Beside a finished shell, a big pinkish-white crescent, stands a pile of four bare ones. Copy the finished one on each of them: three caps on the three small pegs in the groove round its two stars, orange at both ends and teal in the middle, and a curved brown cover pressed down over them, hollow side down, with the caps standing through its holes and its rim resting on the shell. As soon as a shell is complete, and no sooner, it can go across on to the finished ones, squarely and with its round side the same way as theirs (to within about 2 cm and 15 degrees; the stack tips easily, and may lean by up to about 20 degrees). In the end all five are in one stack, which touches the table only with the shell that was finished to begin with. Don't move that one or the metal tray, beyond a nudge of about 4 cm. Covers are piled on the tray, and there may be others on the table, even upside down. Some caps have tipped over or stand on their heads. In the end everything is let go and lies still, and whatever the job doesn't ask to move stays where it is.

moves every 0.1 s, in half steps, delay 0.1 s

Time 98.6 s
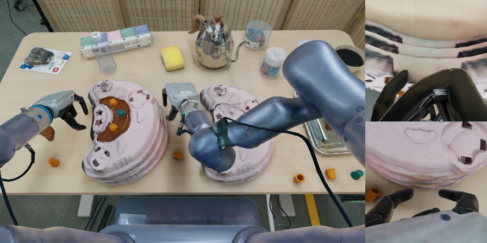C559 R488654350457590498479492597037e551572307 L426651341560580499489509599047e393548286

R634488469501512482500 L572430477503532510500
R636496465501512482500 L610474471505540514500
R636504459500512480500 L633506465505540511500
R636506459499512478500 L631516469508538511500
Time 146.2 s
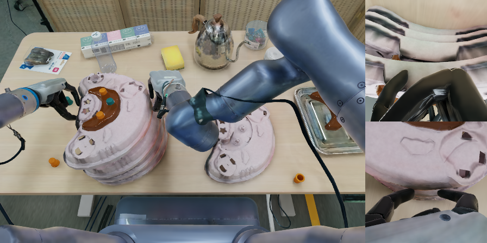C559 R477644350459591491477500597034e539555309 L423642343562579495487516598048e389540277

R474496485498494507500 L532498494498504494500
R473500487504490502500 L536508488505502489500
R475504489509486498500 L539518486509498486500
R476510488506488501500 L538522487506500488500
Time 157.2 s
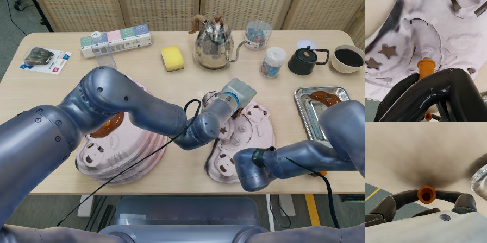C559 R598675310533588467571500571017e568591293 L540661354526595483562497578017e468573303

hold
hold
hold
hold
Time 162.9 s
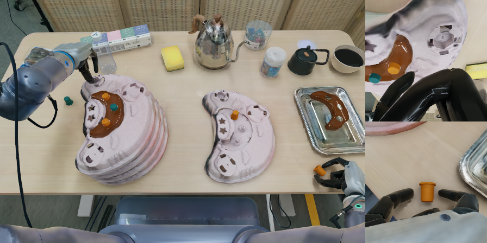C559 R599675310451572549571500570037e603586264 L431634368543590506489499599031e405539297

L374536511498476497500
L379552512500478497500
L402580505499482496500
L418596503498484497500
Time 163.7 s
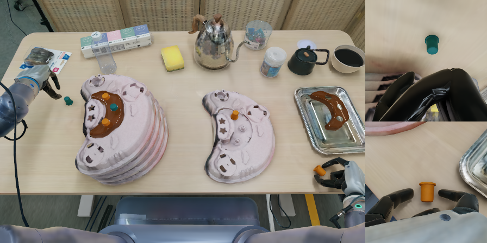C559 R599675310451572549571500570037e603586264 L396661372544588517466499594031e399562291

L503518500
L503508498
hold
hold
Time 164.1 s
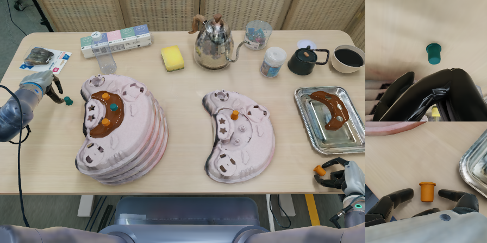C559 R599675310451572549571500570037e603586264 L396664372544588516466499594031e400566290

hold
hold
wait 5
R500500500501500502460 L501508512500500500510
R500500500501500502460 L501514522498500501510
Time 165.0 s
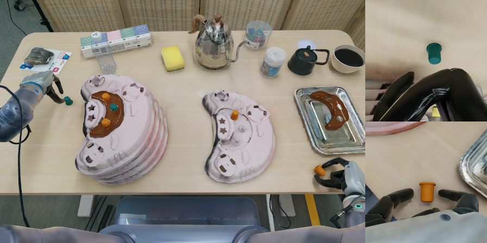C559 R599675310451572550571500570026e603586264 L396665372544588516466499594032e401567290

R500502500500500500488 L505530521499500498506
R500502500500500500488 L505546514
R500500500500500500488 L507542502
L506528498
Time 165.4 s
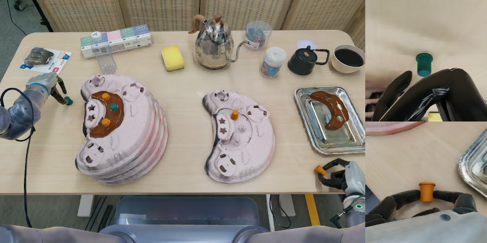C559 R599675310451572550571500570016e603586264 L396671375544588516466500594037e405574291

R494480502496496498490 L500510500
R489460505494490495490
R463448520484466472490
R436448527473446453490
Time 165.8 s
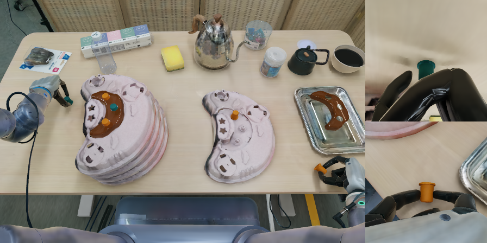C559 R597671310453578542566499575016e604582268 L396674375544588516466500594037e406577291

R417456539474438447490
R418470538477436442490
R410480536486436441490
R406482534495436439490
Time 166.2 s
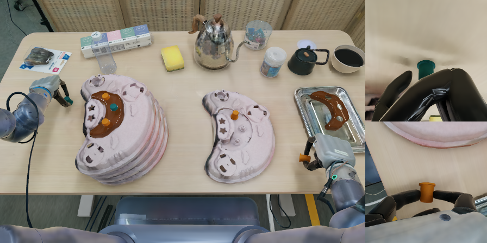C559 R582663317481598509525496597016e596576286 L396674375545588516466500594037e406577291

R406484531504438438490e409538545
R406486531509438438490e407542529
R406486531519438441490
R406486531526436441490
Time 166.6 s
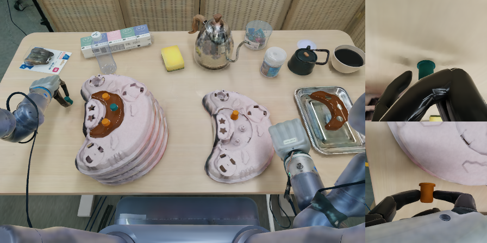C559 R565660323525596513476493597016e578583295 L396674375545588516466500594037e406577291

R405490530534436445490
R408492530541438450490e446552467
R420502526542446459490e477550455
R435514520536456471490
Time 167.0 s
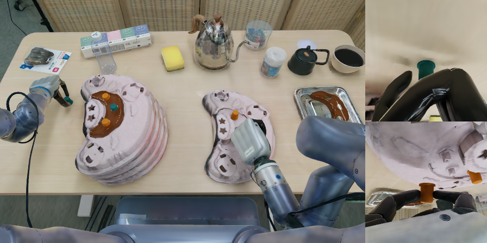C559 R547658330546571553433490573016e563593292 L396674375545588516466500594037e406577291

R462522508523474483490
R482526503510488493490
R497518500
R500506500
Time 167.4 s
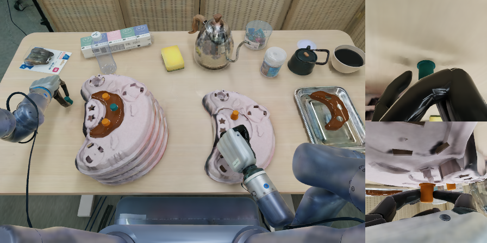C559 R541662332543558569420489559016e562599285 L396674375545588516466500594037e406577291

hold
hold
hold
R497504500 L500500500500500500461
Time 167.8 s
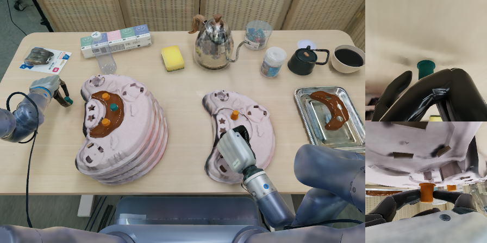C559 R541662332543558569420489559016e563600284 L396674375545588516466500594037e406577291

R498506497 L500500500500500500461
R498508497 L500500500500500500488
R497506500 L500500500500500500488
R498506501e523502488 L500500500500500500488
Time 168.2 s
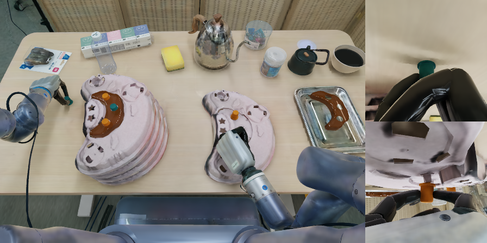C559 R540664332543558569420489559016e564600283 L396674375545588516466500594017e406577291

R500506503e526502488
R505506504
R504508502
hold
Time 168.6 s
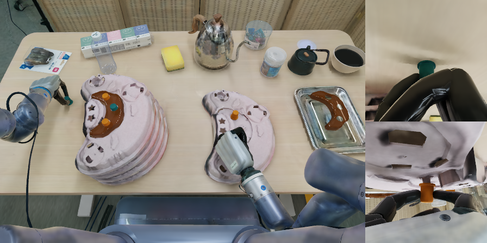C559 R540665332543558569420489559016e567601281 L396674375545588516466500594017e406577291

Re509500496
Re510500497
hold
hold
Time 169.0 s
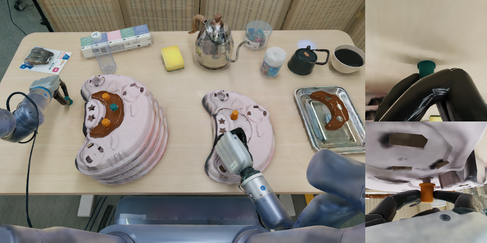C559 R540665332543558569420489559016e568601280 L396674375545588516466500594017e406577291

hold
hold
R500498500500500500524 L500478500
R500500500500500500524 L500456500
R500500500500500500514 L498412504
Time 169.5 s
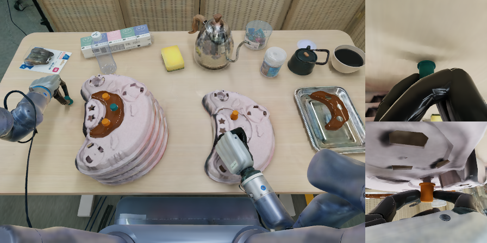C559 R540665332543558569420489559022e568601280 L397671375545588515467501594017e404573291

R500500500500500500505 L505380504
R504480502498502501500e529488506 L523368501501504502490
R508462504497504502500e541476519 L544374492501510502490
R551456529485524513500 L577392486501516502490
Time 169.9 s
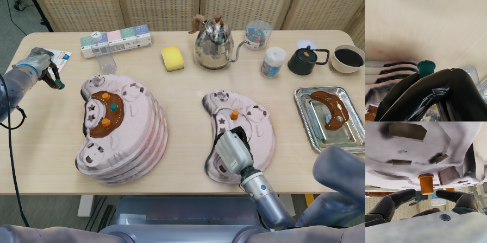C559 R540662332543558568421489560030e572599282 L401648374544589514470500595017e399551292

R589458551475542521500 L589404482500520503490
R613470566475552526500 L609432477498524504490
R614486568475554531500 L617448476501526504490
R617496568476554532500 L629478473500528503490
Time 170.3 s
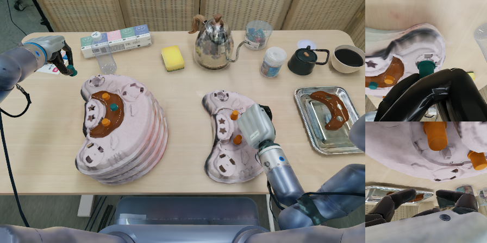C559 R558657342549576543444490582030e583587289 L421630370544590506486500599017e402534293

R615498569480554534500 L628492475501528504490
R618498570486554535500 L635502471500530503490
R616496571490556537500 L636504469500530503490
R621496570494556539500 L635506471500530503490e564508543
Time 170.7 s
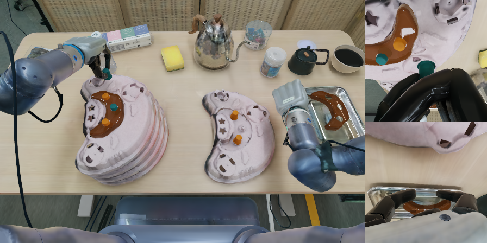C559 R582658355537592513483493598030e592574292 L448628364541591497507500600017e410533299

R618498570498556541500 L636506469500530503490e572508541
R619502567501556539500 L634506469499530506490
R617504565506556538500 L634506469499530506490
R597510558509546533500 L635506471501530504490
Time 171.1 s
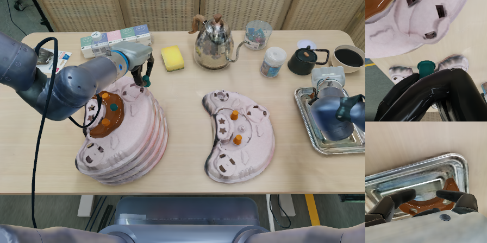C559 R606659368511599501526496596030e596568292 L476629358537592489529500596017e424535306

R578516549510538527500 L635506471502528503490
R540526528505522516500 L635506468500528503490
R515524514503510508500 L635504468501530504490
R496518505 L634512469501530504490
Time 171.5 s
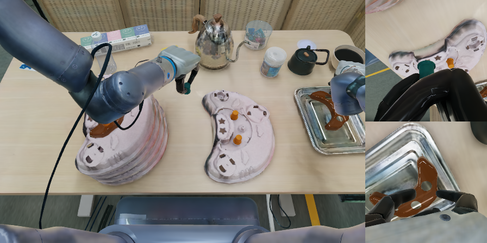C559 R621662376497600506548497588030e593572293 L503630352531594483549500587017e441538310

R494506502 L634520466500530503490
R495500504 L628540465500528503490
R497500502 L624556466501528502490
R497500502 L607580466500526503490
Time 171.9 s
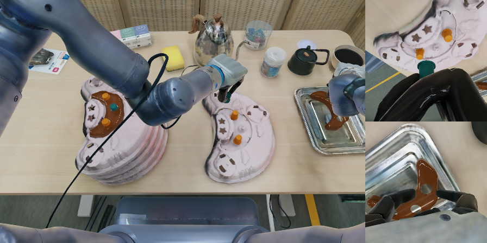C559 R621663376496600506549497587030e591573293 L530635347525594479565500576017e458544310

R497500502 L593594471502524503490
R496500501 L553600478500514503490
L521596485500506503490
L502570496
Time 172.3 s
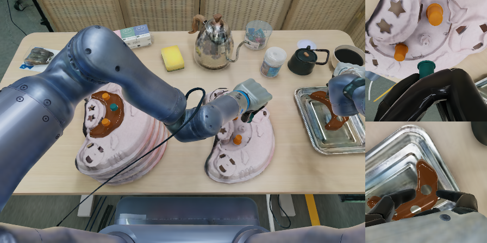C559 R620663377495600506549497587030e591573293 L545654343521595477574500567017e469560306

L501544494
L502520499
L499508498
hold
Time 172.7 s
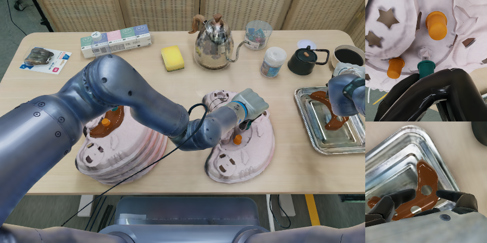C559 R620663377495600506549497587030e591573293 L546661343521595477574500567017e471568304

hold
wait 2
R501512502500500500531 L499506498
R501524502500500500531 L496508498
R499542498500500500515 L496510498
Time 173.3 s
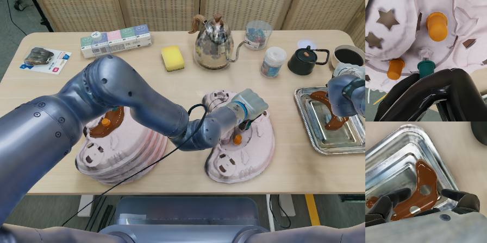C559 R621664377496600506549497587050e590575293 L545662343520595477574500567017e471568303

R496550498500500500505 L498508501
R496542498 L498506501
R496528498 L498506501
R499512498 L498506501
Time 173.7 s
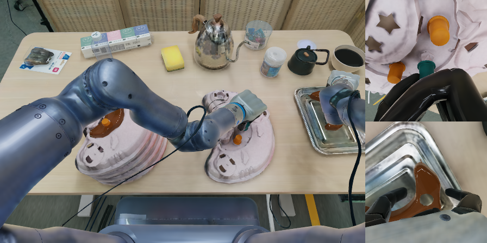C559 R621672377495600507549497587057e582583293 L545663343520595477574500567017e470569303

R499504498 L500506500
L500504500
hold
hold
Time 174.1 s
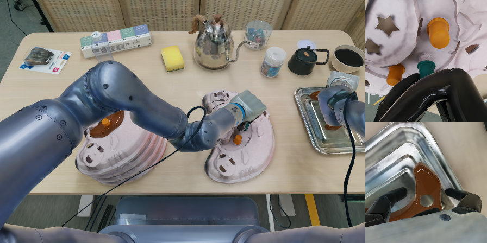C559 R621673377496600507549496587057e581584293 L545664343520595477574500567017e470570303

hold
R497502500498498501460 L499502498500500500524
R497502500498498501460 L500502500500500500524
R500500500500500500464 L500500500500500500514
R506496501500502497467
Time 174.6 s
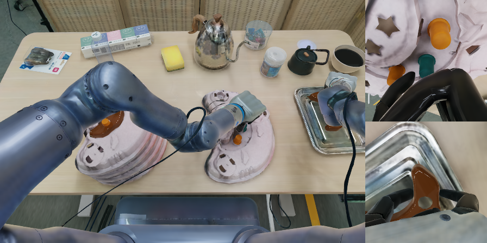C559 R620674377495600506548497587038e581584293 L545664343520595477574500567030e470570303

R504498499500500500467
R498500501500500500467
hold
hold
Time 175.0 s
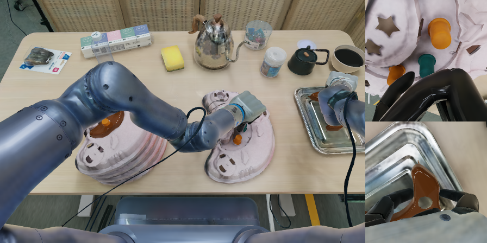C559 R620673377496600506549497587038e581584293 L545664343520595477575500567030e470570303

hold
L498478501
L496458501
L458438514494480499500
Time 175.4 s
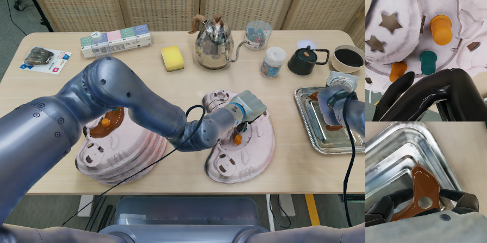C559 R620673377496600506549497587038e580584293 L544661343520595477575501566030e469567304

L420426519488464497500
L391436530485452496500
L375454532484446495500
L370464529482444493500
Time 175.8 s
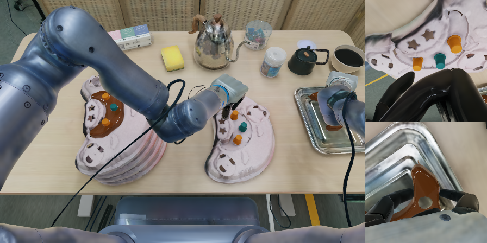C559 R620673377496600506549497587038e580584293 L528648346528592475556505583030e461554310

L371464527484446492500
L372462529486446491500
L374464528486446491500
L392468522488454491500
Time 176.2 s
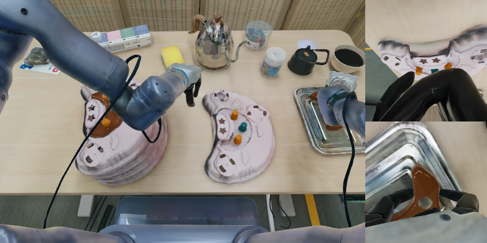C559 R620673377496600506549497587038e580584293 L502640352544587479521513597030e446545312

L409474517488462491500
L440484509492474493500
L462490506496482495500
L486498498496492498500
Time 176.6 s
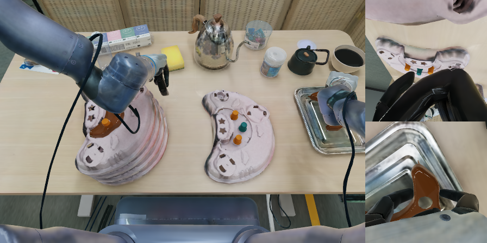C559 R620673377496600506549497587038e580584293 L485635356553584485499518598030e436539310

L493500500
hold
hold
hold
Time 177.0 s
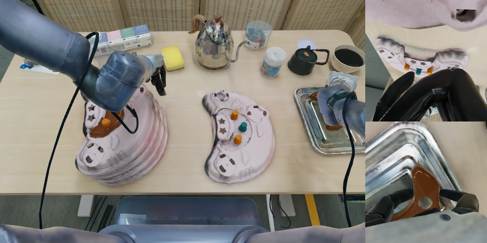C559 R620673377496600506549497587038e581583293 L484635355553583486496519598031e434538310

R499478498 L486498508
R497456500 L472494516
R464432492501504502490 L439488532
R424422481501506502490 L420484544
R383442476501506504490 L417484546
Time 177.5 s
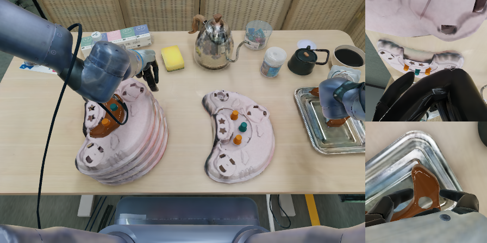C559 R615664375496600506550497586038e589575294 L476634360553583485496520598031e429536308

R371462476502506503490 L434486536
R363476472500506503490 L457492522
R361480470500506503490 L471494514
R360482471500506503490 L489498505
